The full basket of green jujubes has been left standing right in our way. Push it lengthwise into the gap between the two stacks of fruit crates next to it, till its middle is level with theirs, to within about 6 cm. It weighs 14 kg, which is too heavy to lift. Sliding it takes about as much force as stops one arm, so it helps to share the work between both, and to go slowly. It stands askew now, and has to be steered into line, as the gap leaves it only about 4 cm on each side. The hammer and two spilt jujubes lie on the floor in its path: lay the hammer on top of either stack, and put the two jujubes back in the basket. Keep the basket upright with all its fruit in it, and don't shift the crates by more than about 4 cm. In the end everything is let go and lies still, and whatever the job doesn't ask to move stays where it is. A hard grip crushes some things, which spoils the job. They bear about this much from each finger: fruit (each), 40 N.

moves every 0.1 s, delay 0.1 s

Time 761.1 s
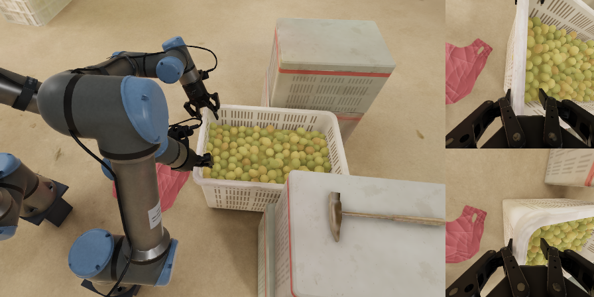C554 R485703425538587470592460501056 L482702371537588531592461500056

R502496499
R502496500 L500499500
R503497500 L501497500
R503497500 L502496500
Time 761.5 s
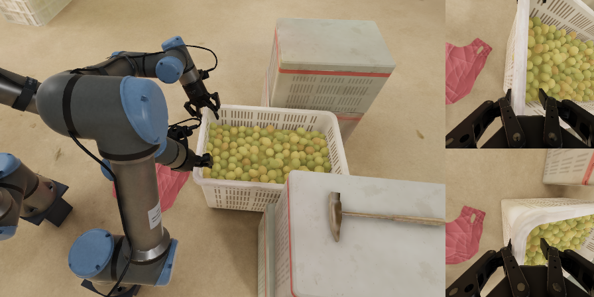C554 R486702425539587470591459500056 L481702371538587531592460500056

R504498500 L502497499
R504497500 L502497499
R505497500 L502497499
R506497499 L502497499
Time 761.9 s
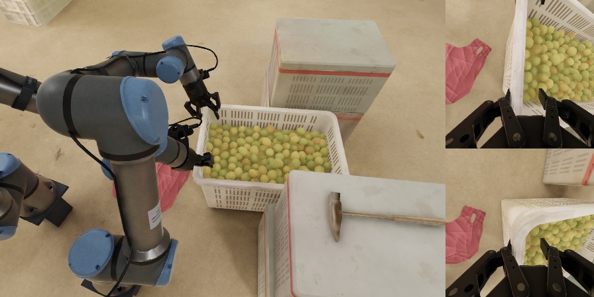C554 R486702425539587470591460500056 L482701371538587531592460500056

R506497499 L503497499
R506496500 L503496499
R507496499 L504496499
R507495499 L504495499
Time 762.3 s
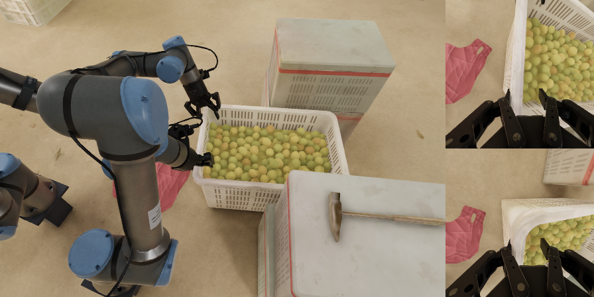C554 R486702425538587470592460500057 L482701371537588531592461500057

R507495499 L504495499
R508494499 L504494499
R508494499 L505494499
R508494499 L505494499
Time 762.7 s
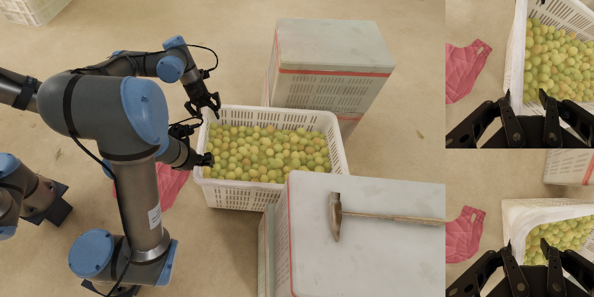C554 R486702425538587470592460500057 L482701371537588531592461501057

R508493499 L505493499
R508494499 L505493499
R508493499 L505493499
R508493499 L505493499
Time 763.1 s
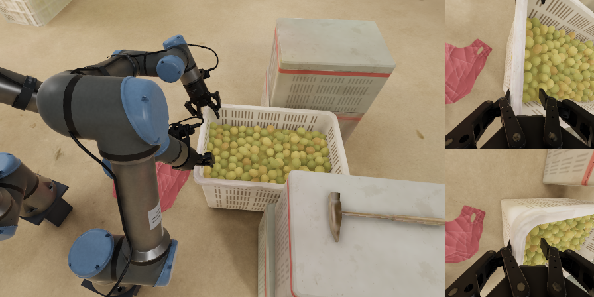C554 R486702425538587470592460500057 L482700371536588531592461501057

R508493499 L505493499
R508494499 L505494499
R508494499 L505494499
R508495499 L505494499
R508495499 L505494499
R508495499 L505495498
R508495499 L505495498
R508495499 L505495498
R508495499 L505495498
R508495499 L505495498
R508495499 L505495498
R508496499 L505495498
R509496499 L506495498
R509496499 L506495498
R509496499 L506495498
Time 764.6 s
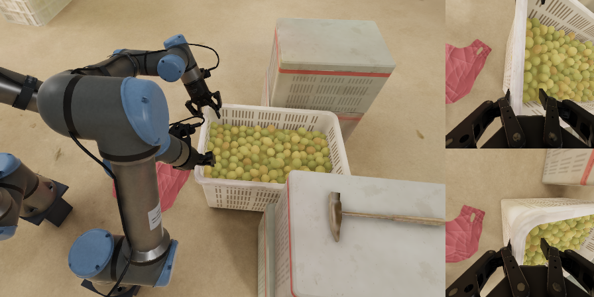C554 R487701425538587470592460500057 L483700371536588531592461501057

R500500500500500500500 L500500500500500500500
R500500500 L500500500500500500500
L501497501
R494500501 L491502501
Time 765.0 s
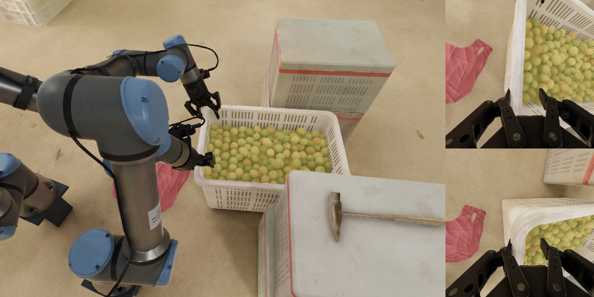C554 R486702425538587470592460500056 L482701371535588531593463501057

R495499501 L487502503
R496499500 L491501503
L497501501
hold
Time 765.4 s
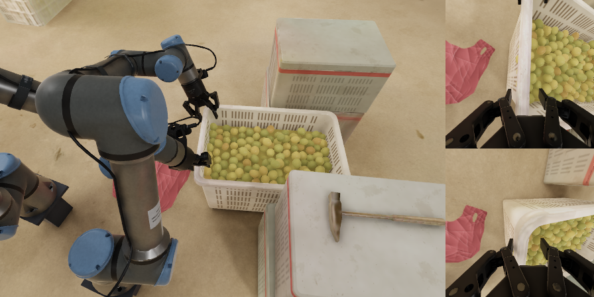C554 R485702425538587470592460500056 L479701371535588530593463500056

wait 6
R501501500 L501500499500500498500
R502501499500500499500 L502500499501500496500
R503501499 L503501498
R503501499 L503502498
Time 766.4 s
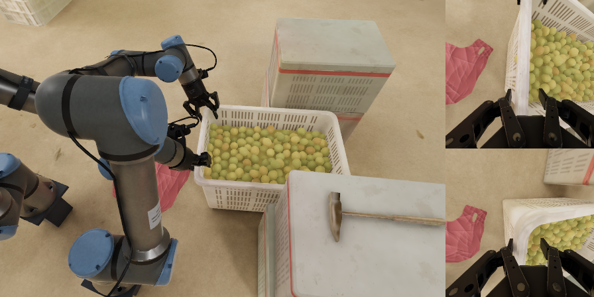C554 R485701425538587470592460500056 L480701371538587531592460500056

R502500499 L504501498
R503500499 L504500498
R503500499 L504500498
R503500499 L504501498
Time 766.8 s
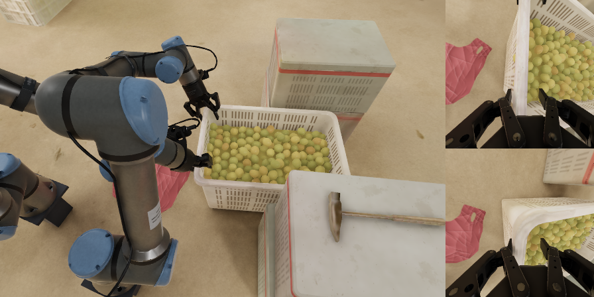C554 R486702424539587470591459500056 L481702371539587531591459500056

R503500500 L504500499
R503500500 L503498499
R503499500 L503497499
R504499500 L503497499
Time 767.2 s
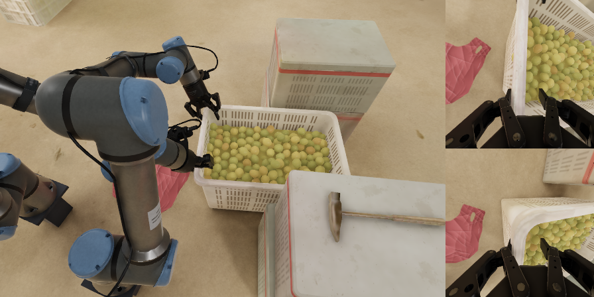C554 R486702424539587470591460500056 L482702370539587531591459500056

R504498500 L503497500
R505498500 L502498500
R506497500 L502497500
R506497500 L503497500
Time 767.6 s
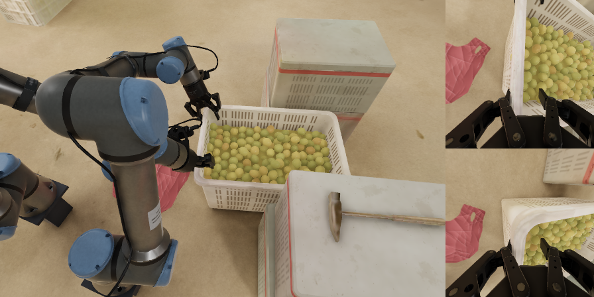C554 R486702424538587470592460500056 L483701370539587531591459500056

R507497500 L503497500
R507496500 L503496500
R507496500 L503495500
R507495500 L504495500
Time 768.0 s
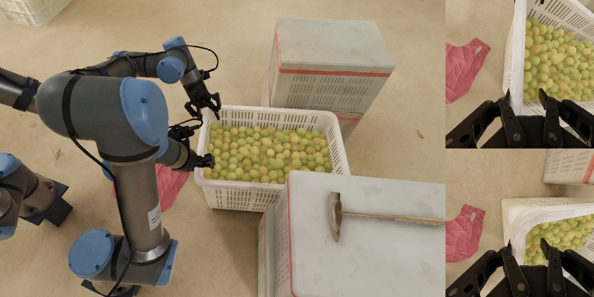C554 R486702424538587470592460500057 L483701370538587531592460500057

R508495500 L504495500
R508494500 L504494500
R508494500 L504494500
R508494500 L505493500
